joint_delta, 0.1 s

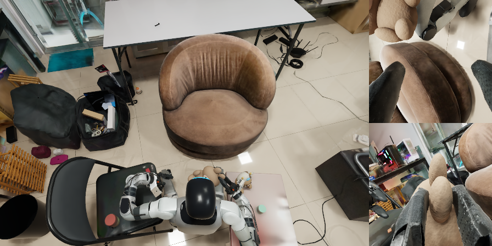R joints 36 -34 -6 -28 63 -1 50, 193 -134 588, 69 68 26, 71 -55 -45, 20. L joints 13 73 13 -6 7 -74 -50, 174 169 550, 20 -71 -68, -26 63 -73, 64. Camera -171 46 1637, 56 3 -82, 5 -100 -1

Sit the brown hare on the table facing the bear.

R628514435446524475465480 L648493626474483548475510
